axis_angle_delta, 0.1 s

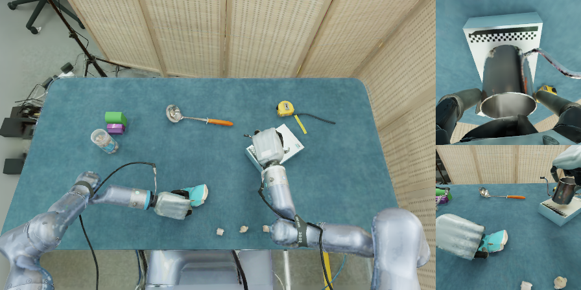R 497 -200 144, 27 -36 -89, 85 53 5, 61, tips -7 89 121, -25 143 138, -26 77 91, -40 74 78, -56 68 70. L 332 95 13, 29 -8 -95, -42 -91 -5, 28, tips -5 94 114, 15 127 141, 25 76 97, 36 77 77, 51 74 68. Camera 221 -25 869, 36 -1 -93, 1 -100 1

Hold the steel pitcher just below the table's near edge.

right position: 0.1 0.0 0.9; rotation: 0.32 -0.95 -0.02 0.1; gripper: 1.6
left position: 0.0 0.1 -0.2; rotation: 1.00 0.04 0.05 0.7; gripper: 2.6; thumb: 0.0 0.0 0.0; index: 0.0 0.0 0.0
